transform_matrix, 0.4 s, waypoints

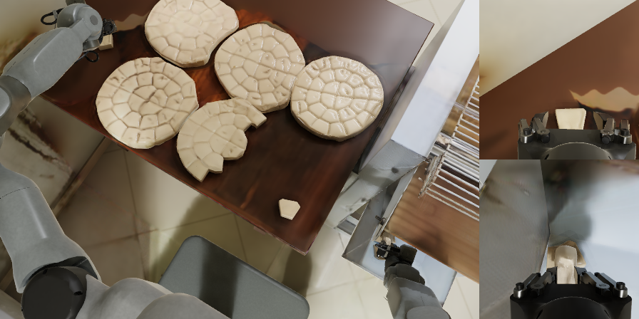R 553 -359 -303, 48 11 -87, 23 -97 1, 25. L 582 704 75, 36 42 -83, 77 -64 1, 71. Camera 133 -38 1217, 27 16 -95, 51 -86 0
right matrix: 0.848 0.229 0.479 0.553 0.202 -0.973 0.107 -0.359 0.491 0.007 -0.871 -0.303; gripper: 0.025
left matrix: 0.529 0.767 0.363 0.582 0.641 -0.642 0.420 0.704 0.555 0.011 -0.832 0.075; gripper: 0.071

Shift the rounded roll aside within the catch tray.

right matrix: 0.848 0.227 0.479 0.552 0.202 -0.974 0.104 -0.361 0.490 0.008 -0.872 -0.288; gripper: 0.022
left matrix: 0.530 0.766 0.364 0.581 0.641 -0.643 0.419 0.704 0.555 0.011 -0.832 0.075; gripper: 0.072
